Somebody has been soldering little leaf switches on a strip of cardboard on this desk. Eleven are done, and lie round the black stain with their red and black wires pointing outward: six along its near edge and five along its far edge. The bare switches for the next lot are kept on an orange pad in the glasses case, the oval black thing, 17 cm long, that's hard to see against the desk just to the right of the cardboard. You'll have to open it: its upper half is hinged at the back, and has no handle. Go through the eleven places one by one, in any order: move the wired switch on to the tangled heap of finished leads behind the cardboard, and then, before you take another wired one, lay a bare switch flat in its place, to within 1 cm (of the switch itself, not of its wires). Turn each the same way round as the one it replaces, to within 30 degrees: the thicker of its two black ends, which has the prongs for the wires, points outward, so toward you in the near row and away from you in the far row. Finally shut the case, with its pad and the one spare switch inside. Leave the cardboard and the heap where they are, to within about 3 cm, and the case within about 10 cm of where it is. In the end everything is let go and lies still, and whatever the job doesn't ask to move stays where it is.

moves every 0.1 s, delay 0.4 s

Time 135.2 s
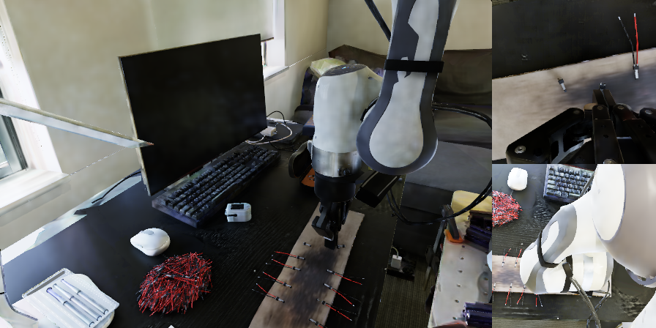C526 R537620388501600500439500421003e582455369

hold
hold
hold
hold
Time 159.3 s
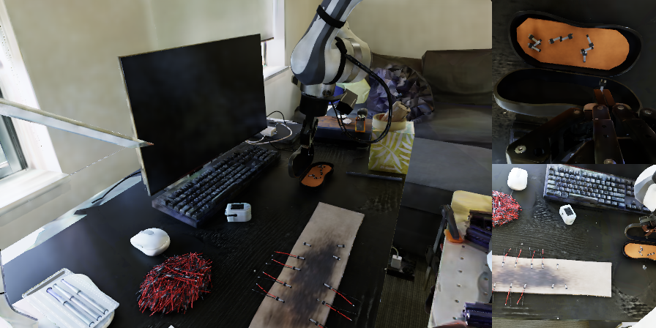C526 R536603470486599504465499406003e589462395

R509494491501501497497
R507493492
R505493494
R503495497
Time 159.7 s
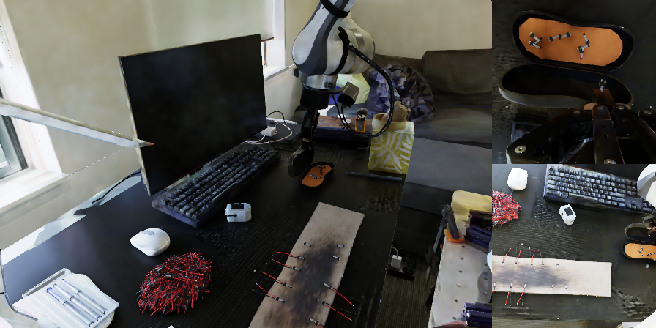C526 R537601469487599504465499406003e591459392

R502497499
hold
R499502501
R499502501
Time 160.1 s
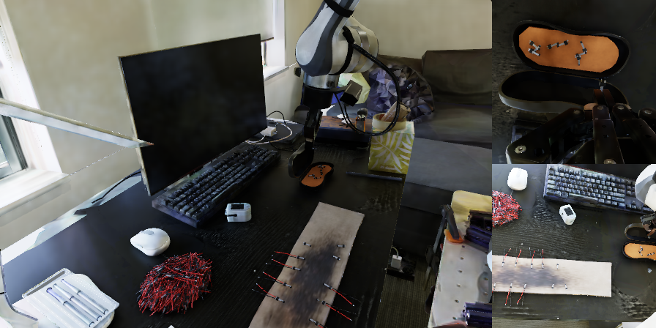C526 R538600467489599505464501407003e591458390

R499502501
R498502502
R498502502
R498502502
R498502502
R498502502
R496503498e498502502
R490507487499501500497e495501499
R481512469499502499497e491500494
R473517448498502498497e487499489
R469522427498503497497e485498482
R469524412499503497497e484496477
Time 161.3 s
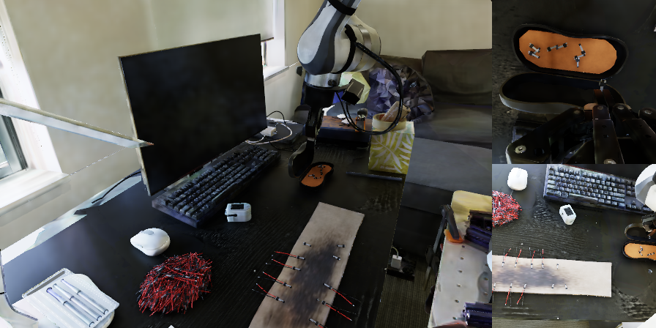C526 R538600466489599504464500407003e591458388

R474525401501504498497e484495472
R482525394501504498497e486494468
R492522390501504498497e490493466
R503518392502504498497e494492464
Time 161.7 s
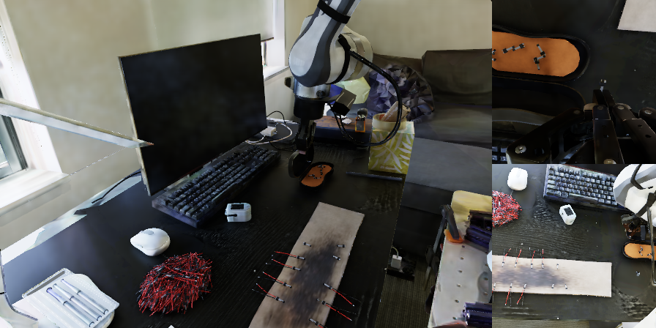C526 R529606448493600500462497407003e587458385

R512514398502504499497e499491464
R520509407502504500497e503491465
R525506419502504500497e506491469
R526502435502504501497e509491473
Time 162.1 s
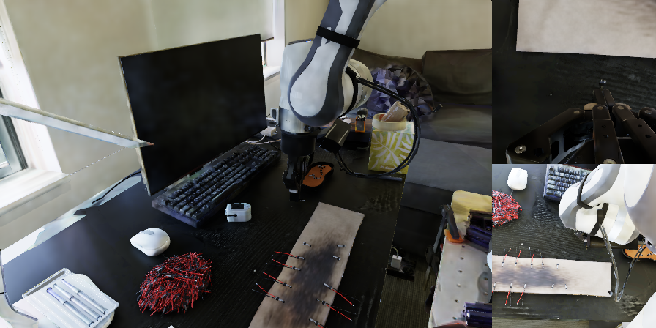C526 R523615414499600498460498409003e580458377

R523499452502503502497e511492479
R517496470501503503497e511493486
R511494487501502503497e511493492
R506493497501502503497
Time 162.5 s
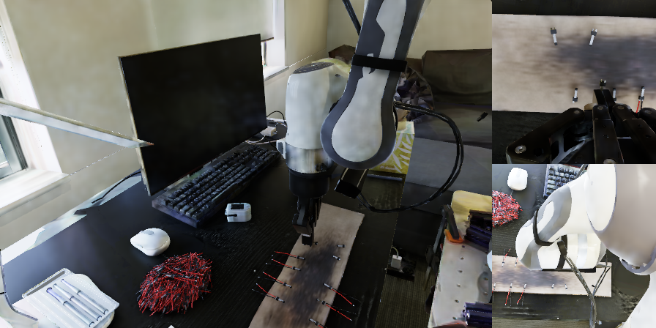C526 R528621385503600499457500410003e578457369

R502492501501501504497
R501492502501501504497
R501493501501501504497
R501493501501501503497
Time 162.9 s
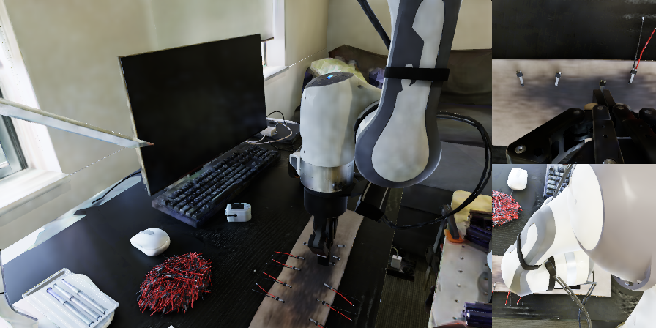C526 R532622377504600499456501410003e578456365

R502494501
R501495500
R500497500
hold
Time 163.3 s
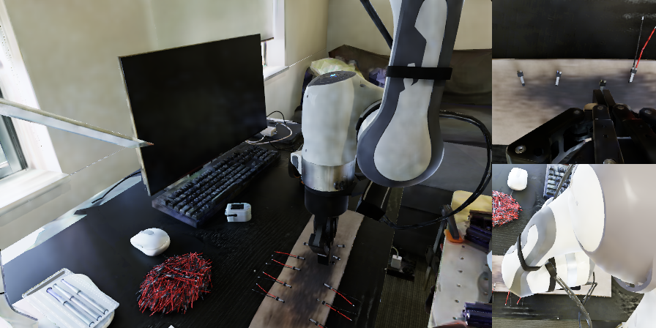C526 R532621378502600499456500410003e579456365

hold
hold
hold
hold
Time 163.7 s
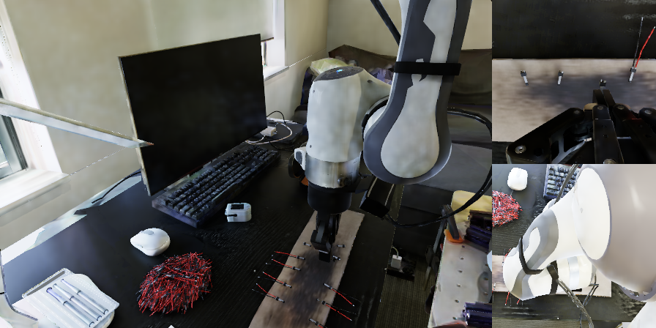C526 R532619378501600500455500411003e580455364

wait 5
R500506500
R500510500
R500513500
R499516500
R498516500
R497516500
R496513500
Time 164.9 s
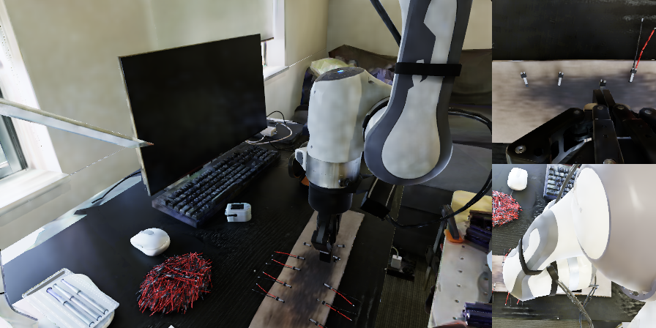C526 R533621378501600500455500411003e579456365

R495511501
R495508501
R495506501
R496504500
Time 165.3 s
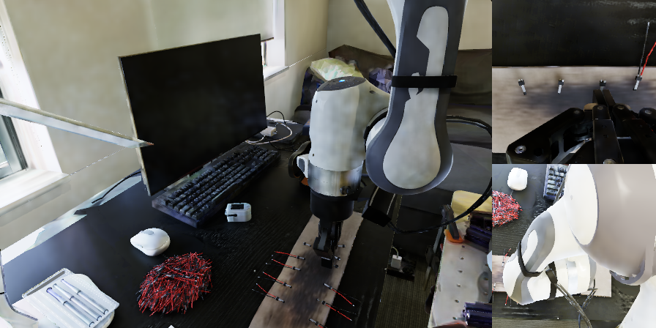C526 R534624378501600500455500411003e576458366

R496503500
R496502500
R496502500
R497502500
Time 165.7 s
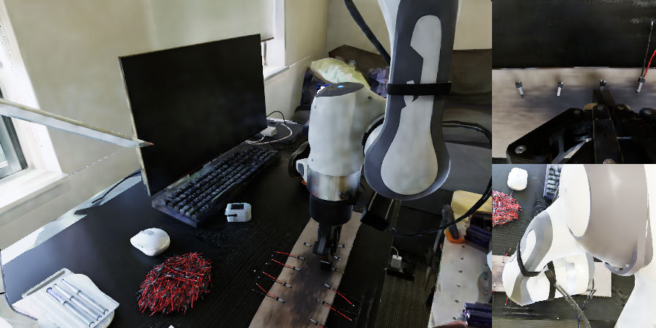C526 R533626378501600500455501411003e573459366

R498502500
R499501500500500500514
R499500500500500500514
R500500499500500500512
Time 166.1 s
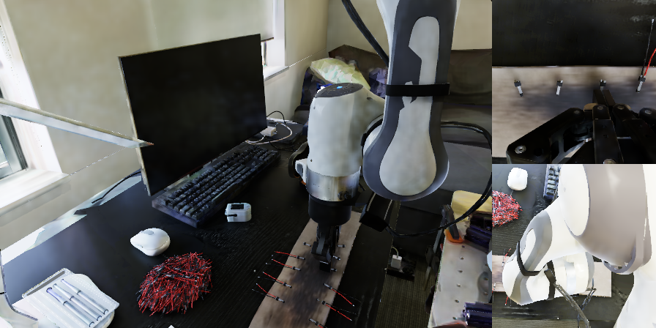C526 R533626378501600500455500411003e573459366

hold
hold
hold
hold
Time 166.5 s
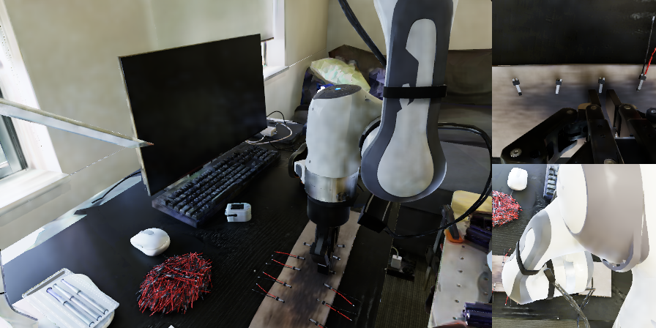C526 R532626378501600500455500411017e572460366

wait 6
R501495500
R501490500
R499484502
R497477504
R490478509500499500500
R486481515
R483485519500498499500
R483490521499497498500
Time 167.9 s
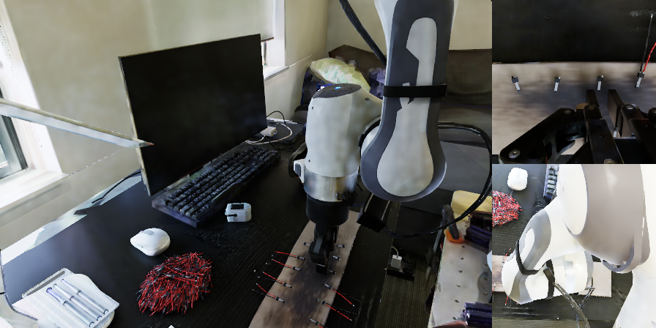C526 R531625378500600500455500411016e573459366

R485493520499496497500
R490495515499496497500
R492496511499496497500
R494498509499496497500
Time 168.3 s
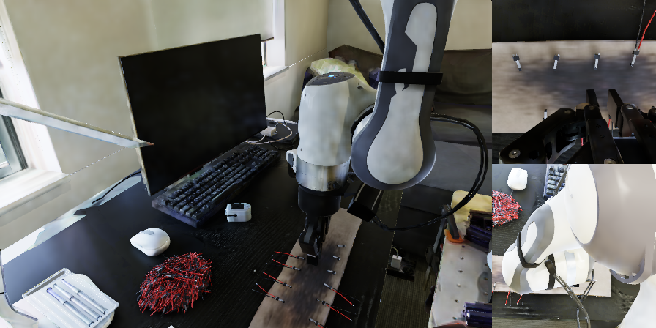C526 R526621381498600501454500411016e576457366

R494499509499496497500
R494499510499496497500
R493500510499496497500
R493500510499497497500
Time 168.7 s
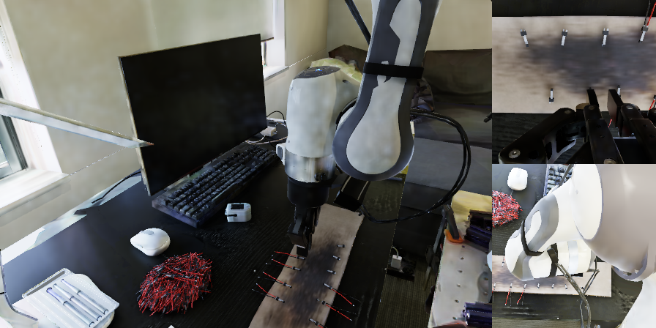C526 R522620384498600501455500410016e576457367

R495500509499497498500
R498500507499497498500
R500501505499497497500
R501501504499497497500
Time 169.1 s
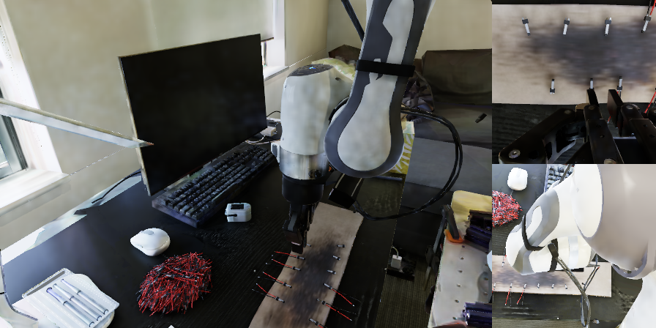C526 R520619386498600501456500410016e576458367

R501500503499497497500
R501500503499497497500
R500500503499497498500
R500500502
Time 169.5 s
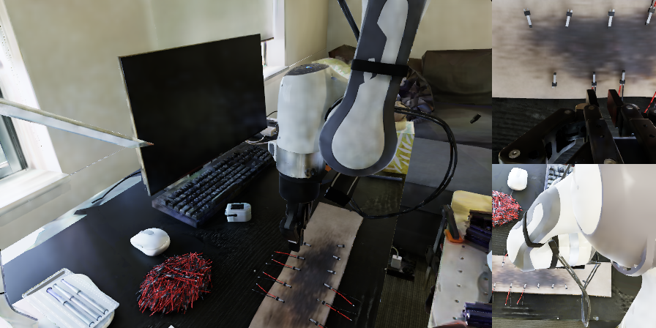C526 R519619387498600501456500410016e576458368

hold
hold
hold
hold
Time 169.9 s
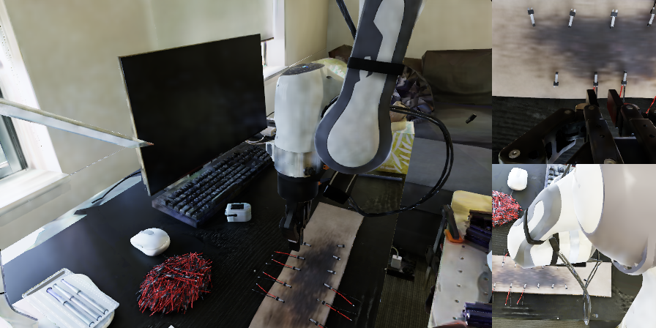C526 R519619388500600500458500409016e576458368

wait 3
R504506499500500500513
R507512498500499500513
R507516498501499500496
R505517499501499501489
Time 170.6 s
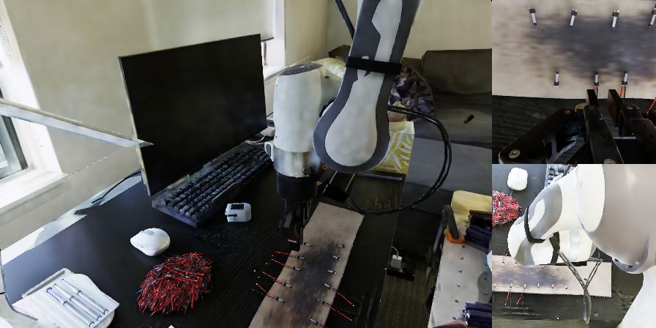C526 R519620388501600500459500409016e575458369

R501516500501499502487
R499514501501500502495
R498511501
R496508502501500503500
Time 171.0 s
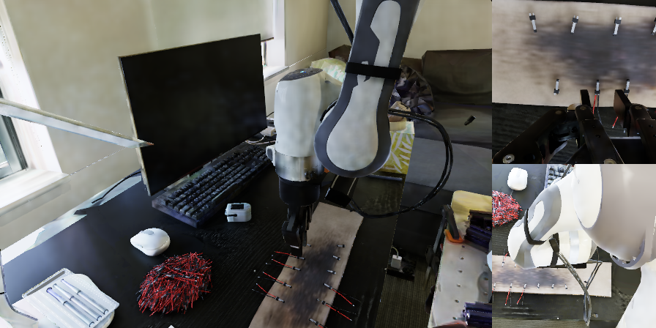C526 R521623387503600499460500408021e573460369

R495505502501500503500
R495504502501500503500
R496502502501500503500
R496502502501500503500
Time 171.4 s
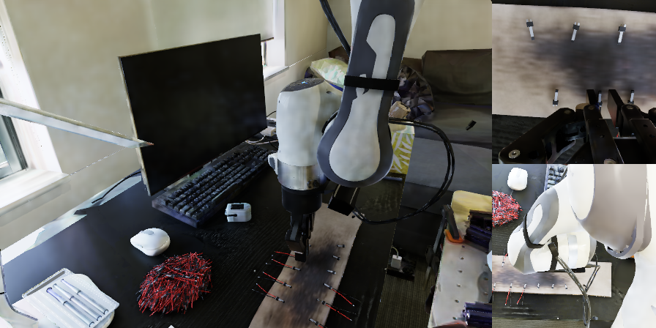C526 R522626387503600499460500408017e570462370

R496501502501500503500
R496501502
R498501502
hold
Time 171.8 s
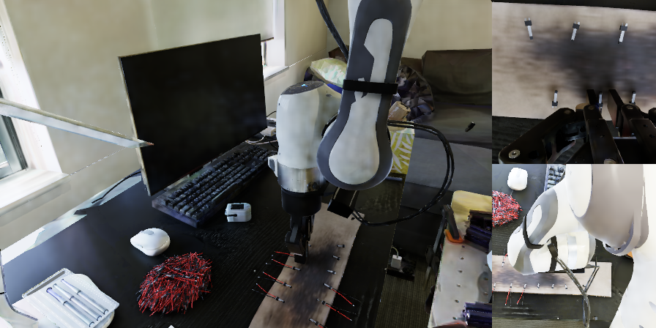C526 R522627387503600499460500408017e569462371

R501500501501500501483
R502500500500500500483
R502500500500500500486
R503500500500500499495
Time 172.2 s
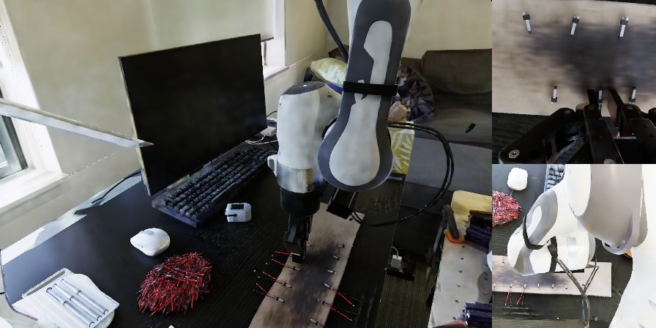C526 R521627387501600500460500408017e569463371

R503500500
R503500499
R503500499
R503500499
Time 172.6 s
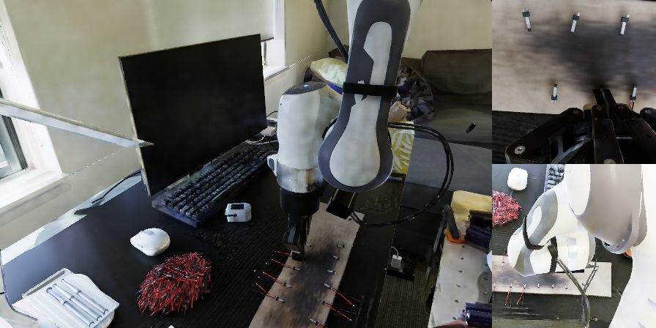C526 R521627387500600500460500408004e569463371

R503500500
R503500500
R503500500
R503500500
R503500500
R503500499
R503497499
R503494499
R502486499
R501478499
R495471501
R488466503
R487471503
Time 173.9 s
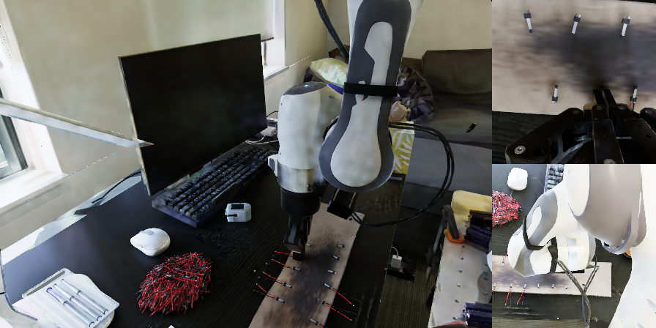C526 R522627387501600500460500408004e570462371

R489478502
R491485501
R493490501
R494491500
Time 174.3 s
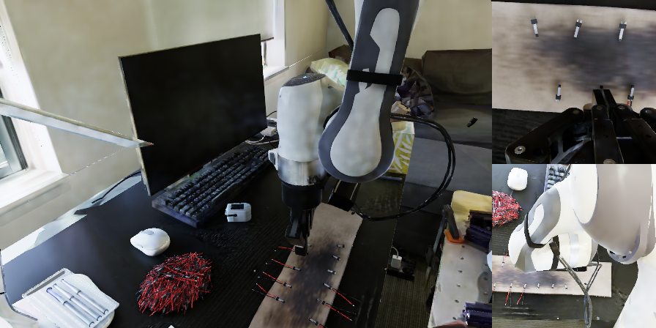C526 R521622388502600500460501408004e573460369

R494492500
R495494500
R496496500
R497499499
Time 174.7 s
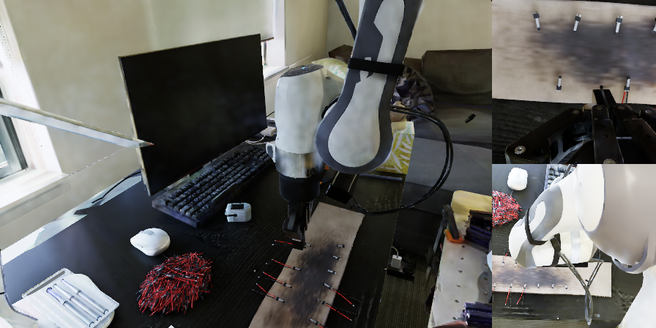C526 R521620388502600500460501408004e576458369

R498500499
R499501499
R499502499
hold
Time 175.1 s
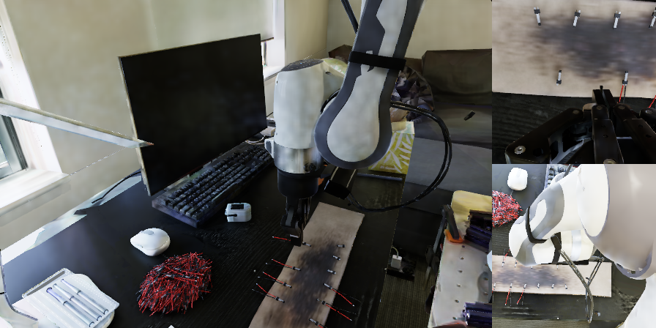C526 R520618388501600500460501408004e577457368

hold
hold
hold
hold
hold
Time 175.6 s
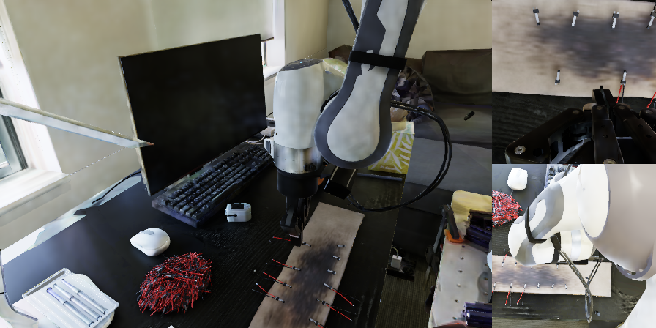C526 R520618388501600500460500408004e577457368

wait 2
R487500498
R475498496500500501495
R464496494
R459496492501500501495
R458497490
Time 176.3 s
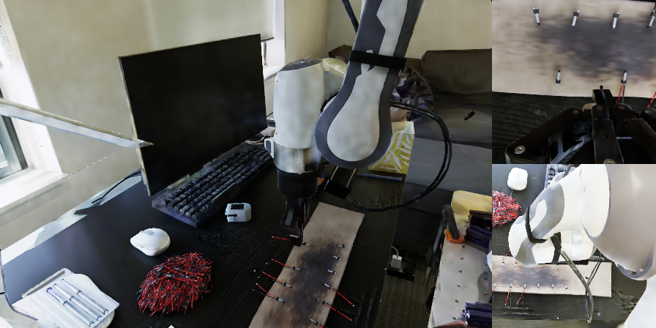C526 R519618388501600500460500408004e577457368

R458498489501501501495
R459498490
R459499492
R459500492501501501495
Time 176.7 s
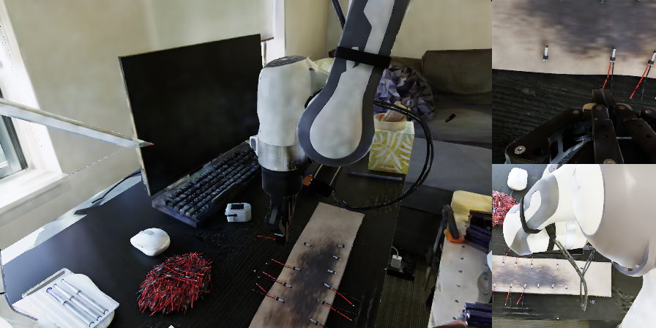C526 R509616387499600500462500408004e575459368

R458502492
R458505492
R458506492502500500495
R458506492
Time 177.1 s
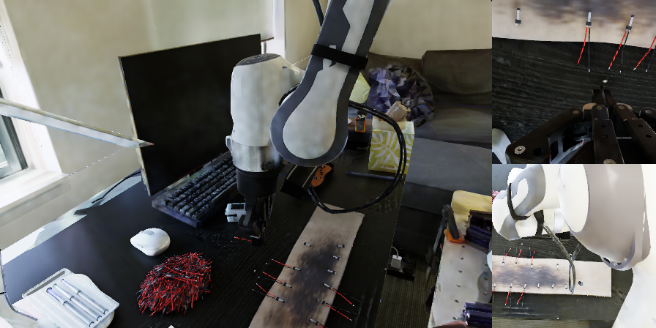C526 R497614384498600500462499408004e571461367

R458506493
R457507494502501500495
R457508495502501501495
R458511495
